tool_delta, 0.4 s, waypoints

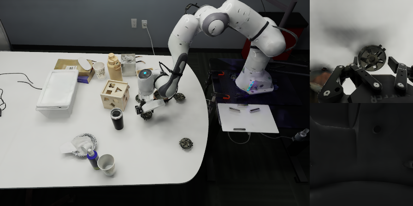R -52 1103 822, 0 100 -2, -89 -1 -45, 75. Camera 1140, 0 77 64, 100 0 0

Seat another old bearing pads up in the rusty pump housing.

R499500500500500500460
